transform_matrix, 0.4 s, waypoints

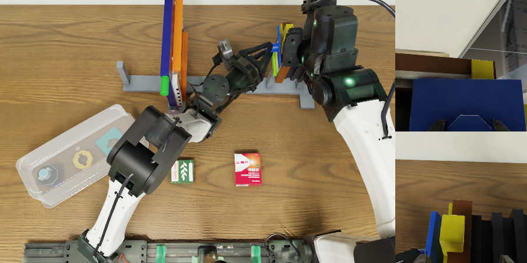R 446 -188 299, 82 1 -57, 2 -100 1, 34. L 469 -144 204, 68 -71 20, -1 26 97, 20. Camera 22 31 890, 33 -1 -94, 0 -100 1
right matrix: 0.567 0.022 0.824 0.446 0.018 -1.000 0.014 -0.188 0.824 0.007 -0.567 0.299; gripper: 0.034
left matrix: 0.737 -0.012 0.676 0.469 0.655 0.259 -0.710 -0.144 -0.167 0.966 0.199 0.204; gripper: 0.020

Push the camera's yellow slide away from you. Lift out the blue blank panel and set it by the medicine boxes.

right matrix: 0.567 0.023 0.823 0.446 0.018 -1.000 0.015 -0.189 0.824 0.007 -0.567 0.299
left matrix: 0.729 0.001 0.684 0.466 0.664 0.238 -0.709 -0.124 -0.164 0.971 0.173 0.197; gripper: 0.007
